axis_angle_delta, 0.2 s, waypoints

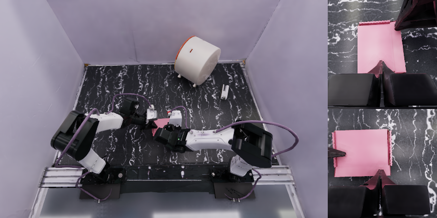R 210 -27 48, 77 4 -64, 6 -100 1, 0. L 244 62 45, 1 -88 -47, -100 -1 0, 0. Camera -127 16 856, 51 0 -86, -1 -100 0

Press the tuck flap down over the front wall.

right position: -0.1 -0.2 0.1; rotation: -0.45 -0.71 -0.54 1.7
left position: -0.2 0.0 -0.1; rotation: 0.39 0.92 0.00 1.0
